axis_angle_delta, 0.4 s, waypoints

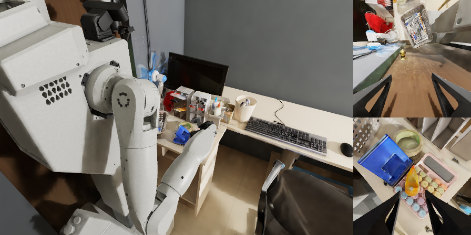R 362 -285 57, 39 40 -83, 72 -69 0, 54. L 393 213 489, -1 -3 -100, -100 1 1, 89. Camera -375 -568 832, 68 38 -62, 49 -87 0

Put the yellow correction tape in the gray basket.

right position: 0.6 0.9 -1.3; rotation: 0.25 0.01 0.97 0.5; gripper: 5.5
